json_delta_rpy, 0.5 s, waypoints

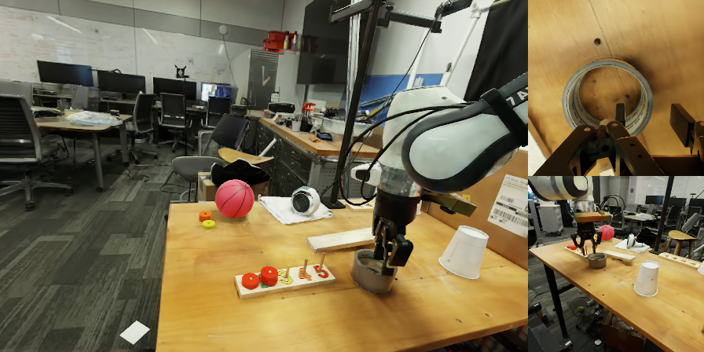R 466 117 74, -1 -10 -99, -94 35 -3, 42. Camera 106 510 387, 91 -28 -32, -26 -96 11

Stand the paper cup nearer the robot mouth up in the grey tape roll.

{"arm": {"position": {"x": 2.7, "y": -105.1, "z": 21.3}, "rotation": {"roll": -31.8, "pitch": 1.8, "yaw": 20.0}, "grip": 1.00}}
